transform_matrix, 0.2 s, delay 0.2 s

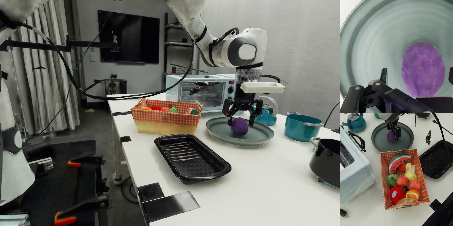R 728 56 44, 0 -1 -100, -97 25 0, 88. Camera 218 -437 282, 37 88 -29, 92 -38 3
matrix: -0.253 -0.967 -0.005 0.728 -0.967 0.253 -0.010 0.056 0.011 0.002 -1.000 0.044; gripper: 0.088

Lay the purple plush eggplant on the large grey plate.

matrix: -0.253 -0.968 0.006 0.729 -0.968 0.253 0.004 0.057 -0.006 -0.005 -1.000 0.043
